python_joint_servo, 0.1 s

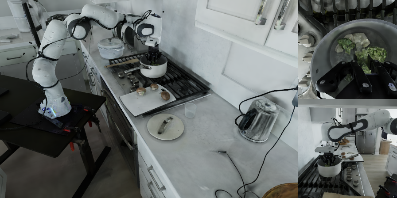R joints 37 33 4 -79 2 109 87, 535 465 111, -8 4 -100, 76 65 -3, 22. Camera 905 -755 744, -25 76 -61, 95 31 0
arm.servo_j([0.637, 0.569, 0.069, -1.374, 0.033, 1.904, 1.521])
arm.gripper.move(0.022)

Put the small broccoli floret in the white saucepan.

arm.servo_j([0.642, 0.550, 0.070, -1.438, 0.023, 1.978, 1.510])
arm.gripper.move(0.004)
